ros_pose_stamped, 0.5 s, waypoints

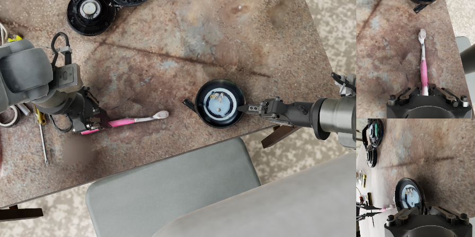R 260 -197 29, 45 62 -64, -33 -56 -76, 6. L 333 78 13, -25 -33 -91, -96 21 19, 13. Camera 123 -1 1009, 17 -6 -98, -35 -94 0
right_pose: {position: {x: 0.2599, y: -0.1970, z: 0.0286}, orientation: {x: -0.871, y: 0.253, z: -0.141, w: 0.397}}
right_gripper: {position: 0.0063}
left_pose: {position: {x: 0.3327, y: 0.0784, z: 0.0131}, orientation: {x: 0.626, y: -0.750, z: 0.046, w: 0.206}}
left_gripper: {position: 0.0134}

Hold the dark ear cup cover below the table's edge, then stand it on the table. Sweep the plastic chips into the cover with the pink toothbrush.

right_pose: {position: {x: 0.2643, y: -0.1965, z: 0.0206}, orientation: {x: -0.871, y: 0.250, z: -0.142, w: 0.397}}
right_gripper: {position: 0.0000}
left_pose: {position: {x: 0.3319, y: 0.0780, z: 0.0126}, orientation: {x: 0.626, y: -0.751, z: 0.046, w: 0.206}}
left_gripper: {position: 0.0000}
